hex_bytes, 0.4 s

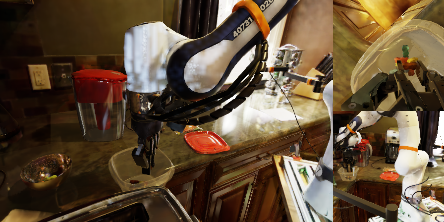R -35 329 410, 3 100 1, -26 2 -97, 27. Camera 409, 1 38 92, 100 -4 0

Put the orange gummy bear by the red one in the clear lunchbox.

8088008B97F27F87FCFFF
